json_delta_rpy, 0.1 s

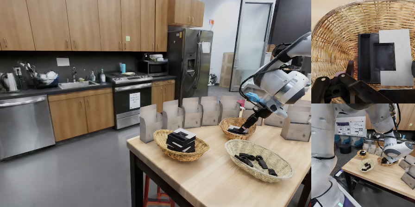R 558 -239 36, 42 34 -84, 43 -89 -14, 88. Camera 77 516 423, 84 -45 -31, -47 -88 1

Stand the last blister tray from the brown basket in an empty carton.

{"arm": {"position": {"x": -0.1, "y": -0.3, "z": -1.9}, "rotation": {"roll": -0.9, "pitch": -0.5, "yaw": 0.0}}}
